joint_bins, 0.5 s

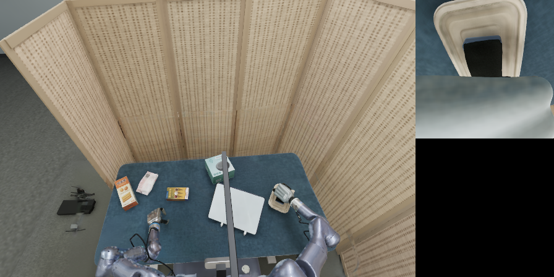R joints 38 -81 -7 -40 -97 58 -19, 505 -425 106, 27 -27 -92, 65 76 -3, 70, tips -29 85 128, -41 145 140, -45 75 100, -54 73 77, -71 74 70. L joints -29 -87 -19 -92 30 60 25, 401 306 40, 25 -57 -78, 88 47 -5, 37, tips -2 93 119, 15 125 148, 22 79 88, 35 79 70, 53 83 64. Camera -86 28 1276, 68 1 -74, -2 -100 -3

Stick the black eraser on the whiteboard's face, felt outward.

126 115 126 148 126 130 135 199 128 128 128 128 128 128 128 128 128 128 128 128 128 128 128 128 128 128 128 128 128 128 92 128 128 128 128 128 128 128 128 128 128 128 128 128 128 128
